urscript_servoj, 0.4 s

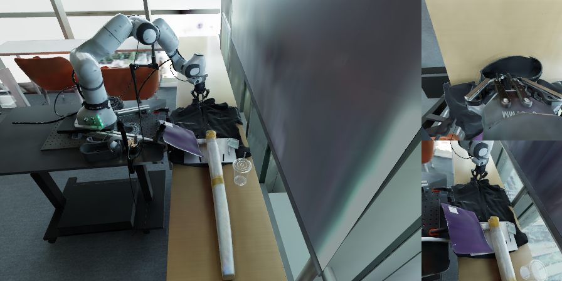R joints 30 56 3 -93 -6 148 127, 557 360 42, 1 -1 -100, 100 1 1, 27. Camera 539 -1153 997, 5 75 -66, 100 -6 0
servoj([0.5263, 0.9768, 0.0498, -1.6191, -0.1133, 2.5901, 2.2107])
rq_move(177)

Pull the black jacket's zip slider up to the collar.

servoj([0.5264, 0.9882, 0.0536, -1.5947, -0.0844, 2.5684, 2.1805])
rq_move(254)
